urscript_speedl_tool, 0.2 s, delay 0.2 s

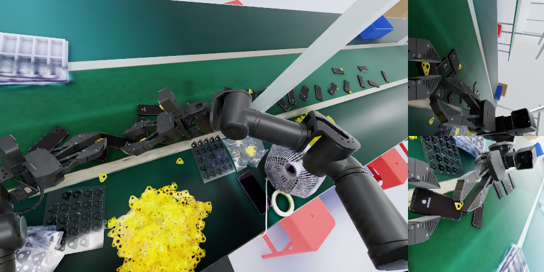R -31 604 237, -77 59 -22, -6 28 96, 50. L -105 601 233, 65 24 72, 76 -23 -61, 24. Camera 691, 31 85 42, 94 -34 0

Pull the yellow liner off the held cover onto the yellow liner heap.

speedl(in_tool([0.003, -0.001, 0.001, 0.00, 0.00, 0.00]), a=5) # right
rq_move(236) # right
speedl(in_tool([0.036, -0.001, -0.011, 0.00, 0.00, 0.00]), a=5) # left
rq_move(216) # left
